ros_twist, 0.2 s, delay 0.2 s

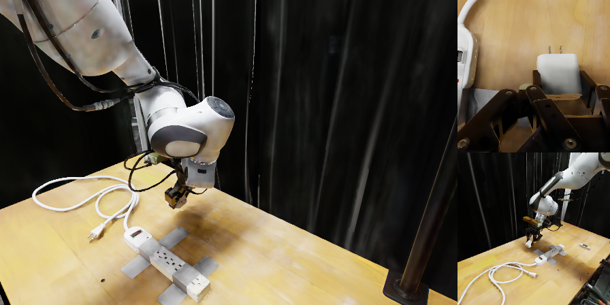R 655 72 74, -4 47 -88, 99 12 2, 42. Camera 277 -422 515, 71 56 -43, 62 -78 -1

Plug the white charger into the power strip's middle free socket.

twist: {linear: {x: -0.064, y: -0.056, z: 0.037}, angular: {x: -0.70, y: -0.05, z: -0.08}}
gripper: {position: 0.002}
